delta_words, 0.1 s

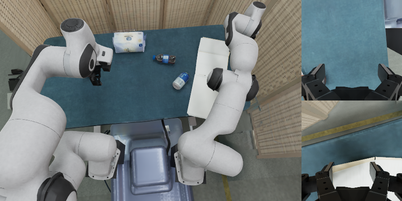R 572 985 761, 0 100 -3, -16 -3 -99, 56. L -230 733 394, 0 100 1, -9 1 -100, 85. Camera 1044, 1 94 34, 100 -1 0

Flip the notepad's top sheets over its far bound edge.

R up 18 near 1 tipaway 0 open 5
